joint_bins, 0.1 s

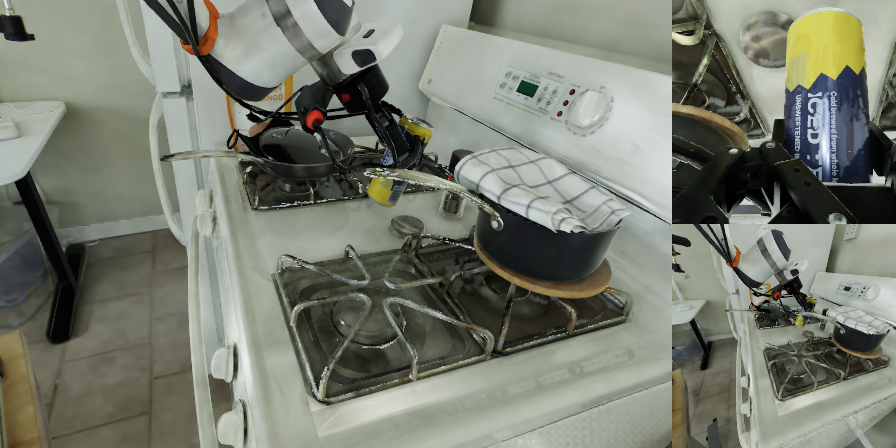R joints -4 15 11 -114 -52 147 77, 698 38 111, 48 -33 -81, 51 86 -4, 58. Camera 229 -367 366, 54 65 -54, 79 -61 5

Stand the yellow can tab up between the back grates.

134 130 122 129 100 129 157 50
